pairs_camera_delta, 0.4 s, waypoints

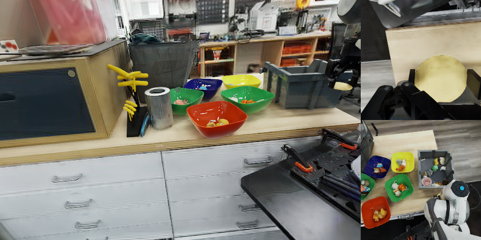R 604 -128 689, 8 86 51, -100 5 6, 71. Camera 398, -7 -88 -47

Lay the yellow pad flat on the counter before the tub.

position x=+5 y=+74 z=+34 rotation rx=-0.1 ry=-0.3 rz=-0.1 grip=-40
